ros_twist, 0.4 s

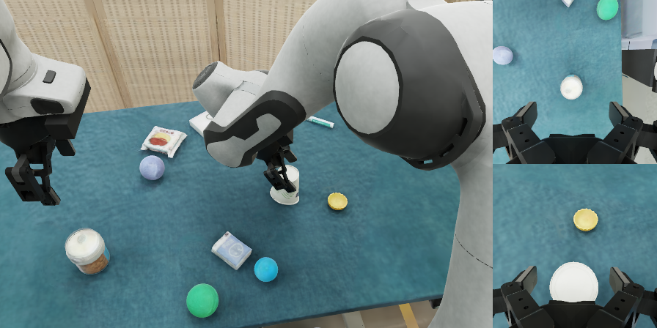R 518 -151 80, -9 -57 -82, -99 16 0, 85. L 340 251 327, 4 1 -100, -100 2 -4, 85. Camera -29 -12 771, 65 -4 -76, -6 -100 0

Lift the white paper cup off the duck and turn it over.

right_twist: {linear: {x: -0.004, y: -0.024, z: -0.035}, angular: {x: 0.00, y: 0.00, z: 0.00}}
right_gripper: {position: 0.085}
left_twist: {linear: {x: 0.000, y: 0.000, z: 0.000}, angular: {x: 0.00, y: 0.00, z: 0.00}}
left_gripper: {position: 0.085}
